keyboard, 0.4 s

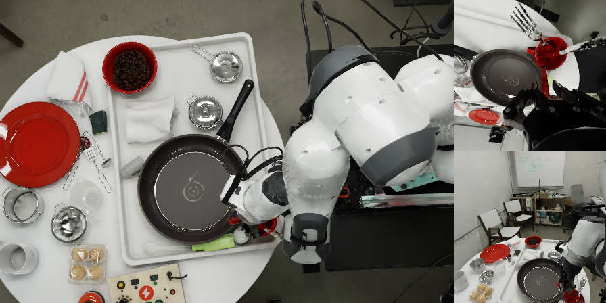R 29 1354 125, -22 97 -8, 34 1 -94, 44. Camera 1497, 0 98 22, 100 0 0

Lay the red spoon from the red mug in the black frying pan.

> a2 f8 s1
